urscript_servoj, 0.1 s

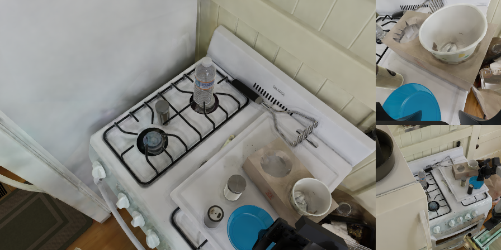R joints -36 88 62 -35 -38 -28, 319 -122 103, 67 27 -69, 14 -96 -25, 64. Camera 148 9 815, 38 27 -88, 58 -82 1
servoj([-0.6251, 1.5312, 1.0830, -0.6109, -0.6638, -0.4875])
rq_move(34)

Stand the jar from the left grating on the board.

servoj([-0.6430, 1.5051, 1.1271, -0.6907, -0.6718, -0.4983])
